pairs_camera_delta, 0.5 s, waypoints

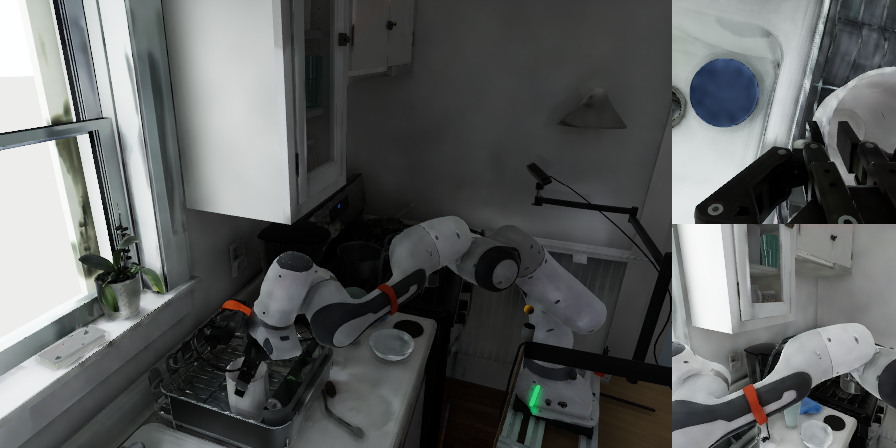R -209 360 961, -40 84 36, 13 -34 93, 18. Camera 879, 0 -93 -37

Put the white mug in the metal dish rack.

position x=+23 y=-38 z=-15 rotation rx=+0.1 ry=+0.6 rz=-0.1 grip=+32
